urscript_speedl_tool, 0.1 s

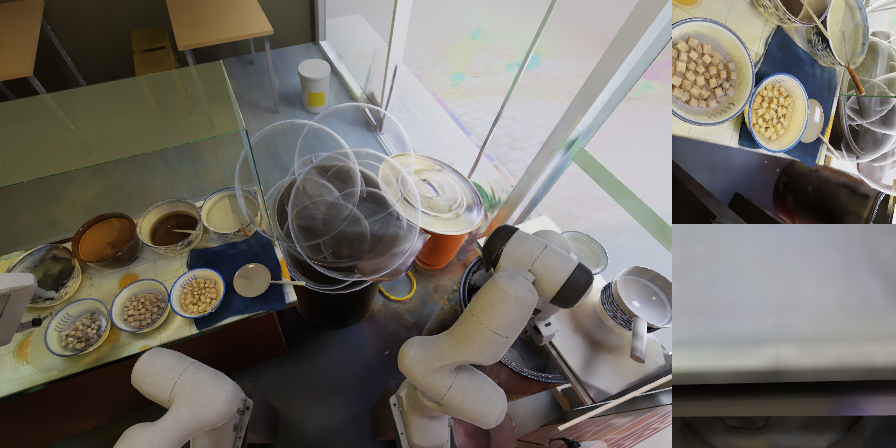R 680 1226 424, 9 99 5, 35 1 -94, 77. L -685 806 300, 58 74 34, 57 -67 49, 76. Camera 1219, 1 83 56, 100 -1 0

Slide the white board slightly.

speedl(in_tool([0.031, 0.000, 0.005, 0.00, 0.00, 0.00]), a=5) # right
rq_move(1) # right
speedl(in_tool([0.000, 0.000, 0.000, 0.00, 0.00, 0.00]), a=5) # left
rq_move(0) # left
